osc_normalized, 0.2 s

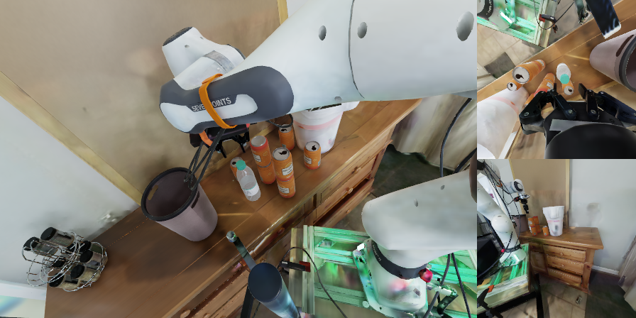R 454 -159 286, -2 -2 -100, 95 31 -3, 58. Camera 229 228 725, 34 -60 -73, -94 -21 -27

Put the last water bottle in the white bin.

[-0.003, -0.004, -0.018, 0.005, 0.000, -0.002, -0.31]
